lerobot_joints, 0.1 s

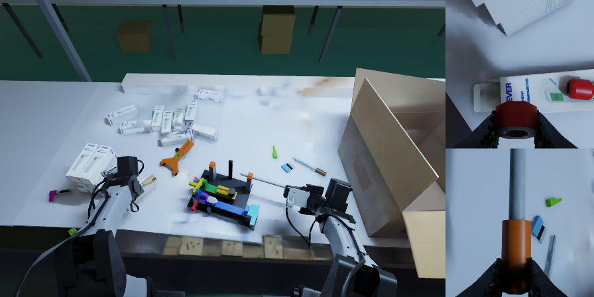R joints -19 79 39 -6 -32 -92, 360 -259 118, 73 30 -61, 68 -20 71, 20. L joints 13 86 57 -35 -26 -30, 318 378 113, 28 50 -82, 77 -63 -12, 27. Camera -53 -8 872, 62 3 -78, 4 -100 -1
{"right_j1.pos": -18.8, "right_j2.pos": 79.3, "right_j3.pos": 39.4, "right_j4.pos": -5.7, "right_j5.pos": -32.0, "right_j6.pos": -91.9, "right_grip.pos": 21, "left_j1.pos": 12.8, "left_j2.pos": 86.3, "left_j3.pos": 56.6, "left_j4.pos": -34.8, "left_j5.pos": -25.6, "left_j6.pos": -29.9, "left_grip.pos": 29}

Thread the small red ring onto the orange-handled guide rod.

{"right_j1.pos": -18.8, "right_j2.pos": 79.3, "right_j3.pos": 39.4, "right_j4.pos": -5.7, "right_j5.pos": -32.0, "right_j6.pos": -91.9, "right_grip.pos": 0, "left_j1.pos": 5.7, "left_j2.pos": 88.8, "left_j3.pos": 51.2, "left_j4.pos": -20.7, "left_j5.pos": -33.3, "left_j6.pos": -27.6, "left_grip.pos": 0}
